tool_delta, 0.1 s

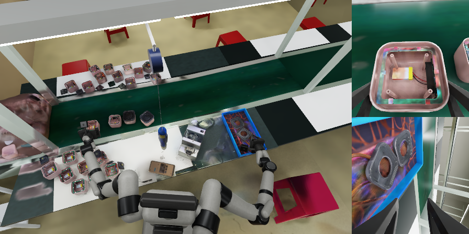R 517 1152 538, -6 42 91, -4 -91 42, 35. L -569 1211 624, -15 53 84, 98 -2 18, 83. Camera 1304, 1 86 51, 100 -2 0

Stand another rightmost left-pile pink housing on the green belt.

R500500500500500500501 L499513513504499498490
